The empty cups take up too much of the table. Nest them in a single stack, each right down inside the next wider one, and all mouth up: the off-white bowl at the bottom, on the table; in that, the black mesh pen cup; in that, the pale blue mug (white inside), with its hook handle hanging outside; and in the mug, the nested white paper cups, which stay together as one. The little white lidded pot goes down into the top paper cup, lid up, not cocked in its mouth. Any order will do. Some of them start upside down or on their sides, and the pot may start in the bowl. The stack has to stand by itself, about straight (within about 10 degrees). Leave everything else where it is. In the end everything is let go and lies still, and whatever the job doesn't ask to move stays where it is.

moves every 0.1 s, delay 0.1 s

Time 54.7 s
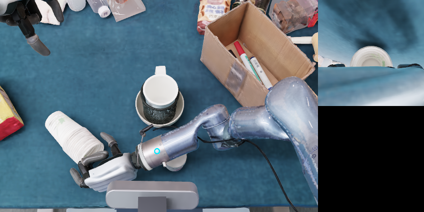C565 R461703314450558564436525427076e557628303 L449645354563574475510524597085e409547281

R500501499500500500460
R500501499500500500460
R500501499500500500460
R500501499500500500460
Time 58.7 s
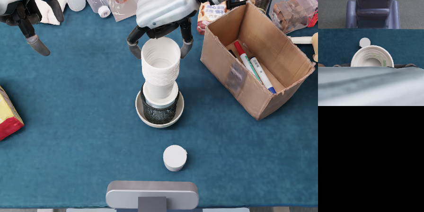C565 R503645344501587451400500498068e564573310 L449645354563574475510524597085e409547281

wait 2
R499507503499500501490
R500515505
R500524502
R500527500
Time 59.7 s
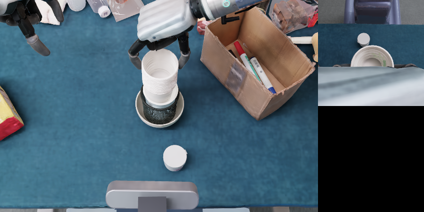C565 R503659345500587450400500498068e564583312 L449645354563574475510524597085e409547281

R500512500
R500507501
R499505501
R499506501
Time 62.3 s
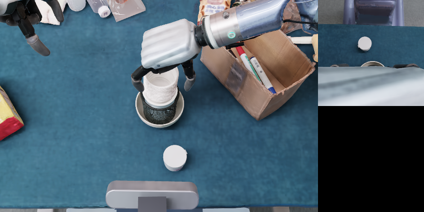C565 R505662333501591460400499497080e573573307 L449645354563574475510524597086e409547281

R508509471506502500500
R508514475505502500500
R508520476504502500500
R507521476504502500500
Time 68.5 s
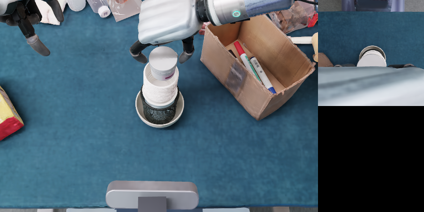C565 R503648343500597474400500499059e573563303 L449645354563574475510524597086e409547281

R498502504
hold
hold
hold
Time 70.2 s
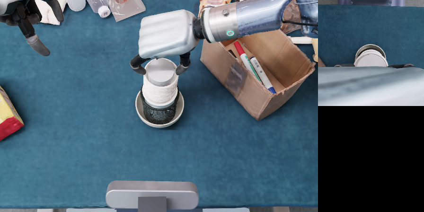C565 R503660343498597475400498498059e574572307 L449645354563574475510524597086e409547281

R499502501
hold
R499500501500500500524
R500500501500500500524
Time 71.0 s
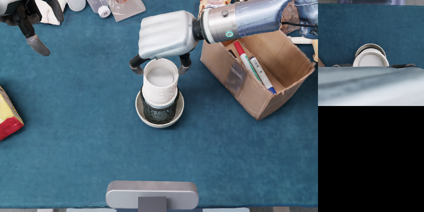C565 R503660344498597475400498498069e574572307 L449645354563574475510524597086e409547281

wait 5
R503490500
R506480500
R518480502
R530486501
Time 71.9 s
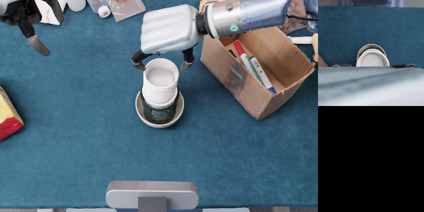C565 R505654343498597475400497498070e576569305 L449645354563574475510524597086e409547281

R537490502
R536490502
R536492501
R537493501
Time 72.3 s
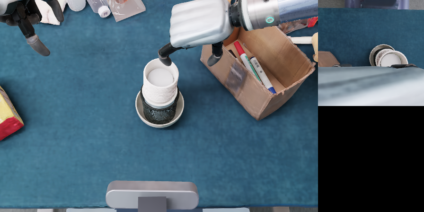C565 R520651344498597475400498498070e581567302 L449645354563574475510524597086e409547281

R524496501
R522496501
R524495500
R526497501
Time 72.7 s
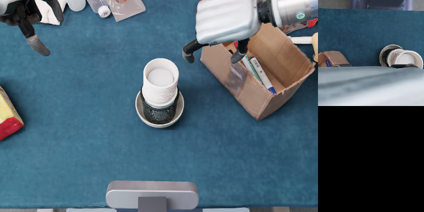C565 R531649344498597475400498498070e585568300 L449645354563574475510524597086e409547281

R521497500
R517497500
R513498500
R511498500
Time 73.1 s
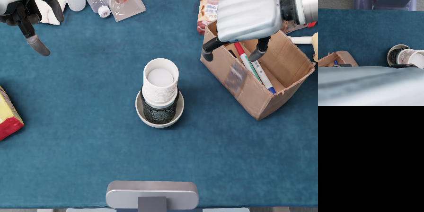C565 R537648344498597475400498498070e587569299 L449645354563574475510524597086e409547281

R510499500
R509499500
R508499500
R508499500
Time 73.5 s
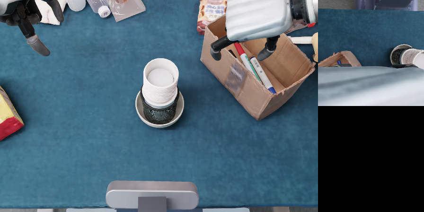C565 R540647344498597475400498498070e588569299 L449645354563574475510524597086e409547281

R507500500
R504501500
R502501500
hold
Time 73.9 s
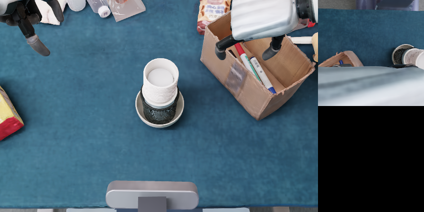C565 R542647344498597475400498498070e589570299 L449645354563574475510524597086e409547281

hold
hold
hold
hold
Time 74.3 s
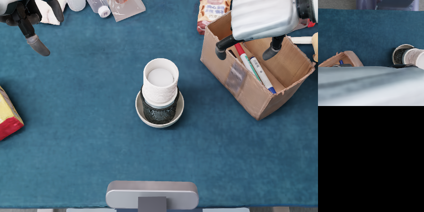C565 R542647344498597475400498498070e589570299 L449645354563574475510524597086e409547281

hold
hold
hold
hold
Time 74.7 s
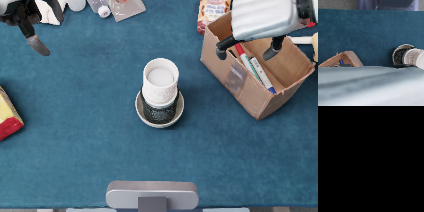C565 R543647344498597475400498498070e589570299 L449645354563574475510524597086e409547281

hold
hold
hold
hold
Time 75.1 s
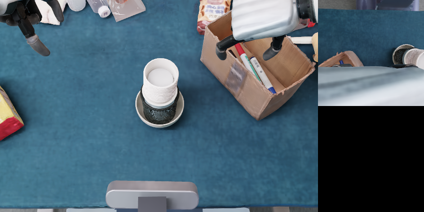C565 R543647344498597475400498498070e589570299 L449645354563574475510524597086e409547281

done
